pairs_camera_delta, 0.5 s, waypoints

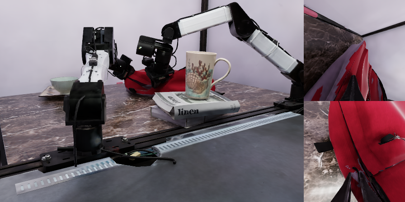R 17 -63 1106, -16 66 73, 84 -30 46, 18. L -83 -139 1272, 59 15 79, 47 -86 -19, 0. Camera 269, -1 -97 -25

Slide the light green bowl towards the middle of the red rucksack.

R: position x=-5 y=-2 z=+9 rotation rx=-5.4 ry=+1.6 rz=-2.0 grip=-1 | L: position x=-2 y=+5 z=+2 rotation rx=-0.5 ry=-1.2 rz=+0.4
